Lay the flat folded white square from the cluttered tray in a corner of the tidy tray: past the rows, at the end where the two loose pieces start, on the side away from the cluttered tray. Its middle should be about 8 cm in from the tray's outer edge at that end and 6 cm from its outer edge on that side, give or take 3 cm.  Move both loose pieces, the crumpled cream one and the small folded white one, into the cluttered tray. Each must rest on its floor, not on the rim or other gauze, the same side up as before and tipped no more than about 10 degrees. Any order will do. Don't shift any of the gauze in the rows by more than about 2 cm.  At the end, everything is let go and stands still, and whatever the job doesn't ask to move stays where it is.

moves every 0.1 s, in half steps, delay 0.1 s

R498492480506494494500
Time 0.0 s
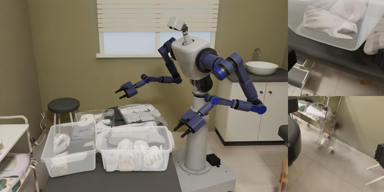C520 R442696787412535468457472586082e576682858 L547687597424558471466501594082e683666645

R497484461512486489500
R492470432519478481500
R489464411526472475500
R484456397528468476500
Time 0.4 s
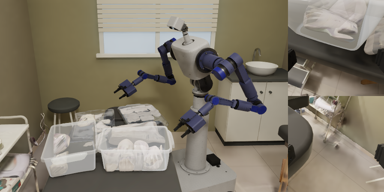C520 R441691770427556461438468572082e550684853 L547687597424558471466501594082e683666645

R486464391529466472500
R484466388529464472500
R483470386529464472500
R484478384530466470500
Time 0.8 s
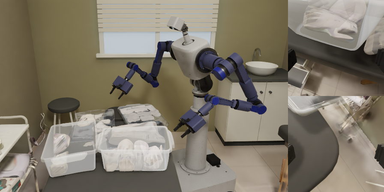C520 R438686746453579460415472545082e513680832 L547687597424558472466501594082e683666645

R484484382530466470500
R486492383529466472500
R485500387530466470500
R486500385530466470500
